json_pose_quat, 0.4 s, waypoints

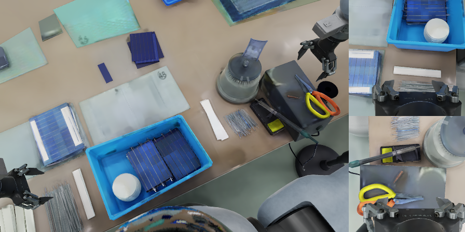R 361 -634 206, -5 1 -100, 100 2 -5, 98. L 334 281 187, 4 -31 -95, -99 -12 -1, 80. Camera 91 -20 944, 36 -16 -92, -39 -92 0
{"right": {"position": [0.361, -0.634, 0.206], "rotation": [0.018, -0.698, -0.715, 0.014], "gripper": 0.098}, "left": {"position": [0.334, 0.281, 0.187], "rotation": [0.101, 0.739, -0.655, 0.119], "gripper": 0.080}}

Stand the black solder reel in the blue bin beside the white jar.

{"right": {"position": [0.306, -0.751, 0.168], "rotation": [0.001, -0.704, -0.710, 0.005]}, "left": {"position": [0.335, 0.281, 0.187], "rotation": [0.101, 0.739, -0.655, 0.120]}}
